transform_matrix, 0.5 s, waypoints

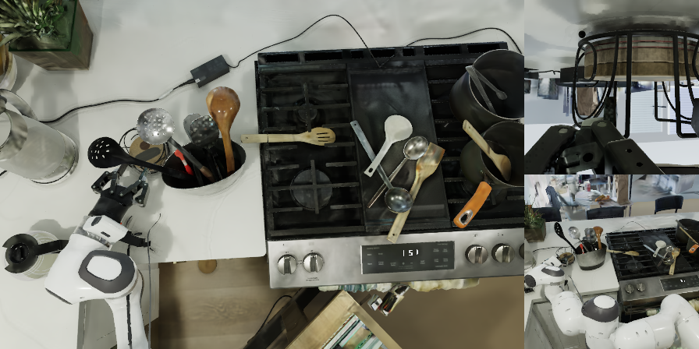R 808 -10 67, 46 -81 -36, 87 50 0, 52. Camera 422 -114 942, 16 -15 -98, -69 -73 0
matrix: -0.181 0.868 0.462 0.808 0.309 0.496 -0.812 -0.010 -0.934 -0.005 -0.358 0.067; gripper: 0.052

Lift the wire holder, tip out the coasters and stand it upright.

matrix: -0.182 0.869 0.461 0.806 0.308 0.495 -0.812 -0.011 -0.934 -0.005 -0.358 0.067; gripper: 0.048
